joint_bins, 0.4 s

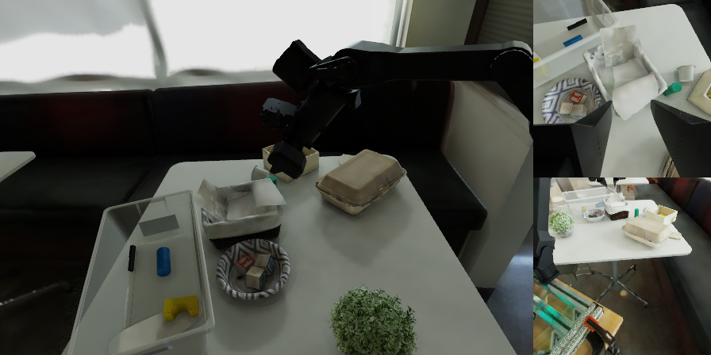R joints 6 121 116 -51 -6 -16, 534 74 205, 54 17 -82, 39 -92 7, 42. Camera 202 478 523, 56 -61 -56, -77 -63 -7

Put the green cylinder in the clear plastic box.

115 130 140 125 112 122 125
